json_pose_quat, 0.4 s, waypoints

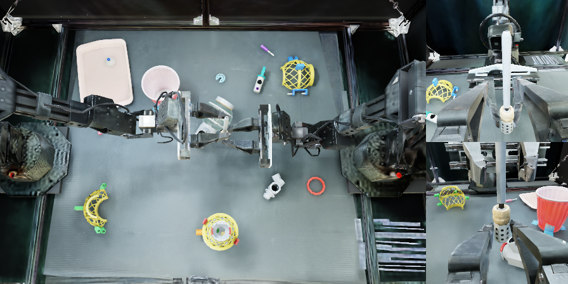R 31 -52 137, 1 100 0, 100 -1 0, 18. L 34 -49 203, 0 -100 -1, -100 0 2, 29. Camera -207 -15 934, 27 -1 -96, 0 -100 1
{"right": {"position": [0.031, -0.052, 0.137], "rotation": [0.497, -0.505, -0.497, -0.501], "gripper": 0.018}, "left": {"position": [0.034, -0.049, 0.203], "rotation": [0.502, 0.506, -0.497, 0.495], "gripper": 0.029}}

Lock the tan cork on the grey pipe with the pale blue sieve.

{"right": {"rotation": [0.492, -0.504, -0.497, -0.507], "gripper": 0.000}, "left": {"position": [0.031, -0.052, 0.209], "rotation": [0.505, 0.503, -0.493, 0.499]}}
